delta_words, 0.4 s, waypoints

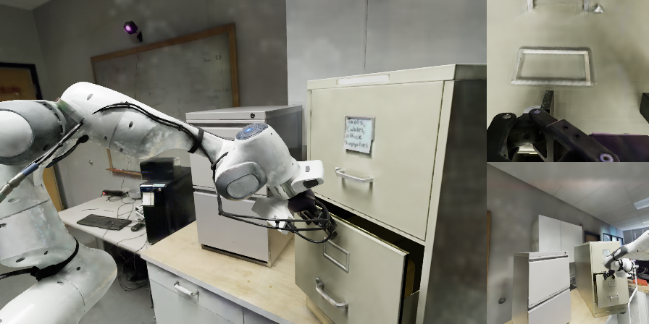R 187 352 647, 51 82 25, -43 0 90, 83. Camera 738, -1 24 97, 100 5 0

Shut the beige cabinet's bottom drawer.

R right 50 up 16 away 26 tipaway 1 tipright 3 open 1
